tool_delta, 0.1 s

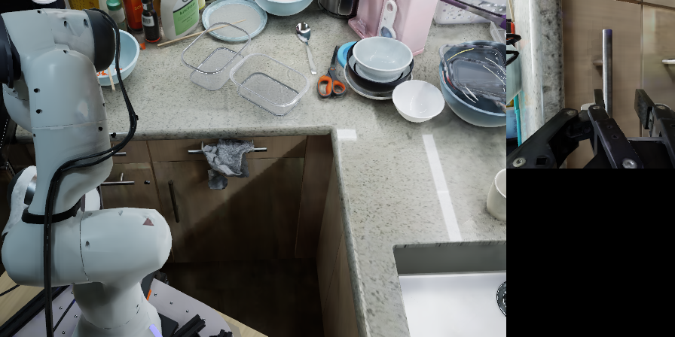R -404 1206 897, 22 40 89, 1 91 -42, 35. Camera 1137, 0 81 59, 100 0 0

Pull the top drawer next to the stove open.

R499498502501500499501
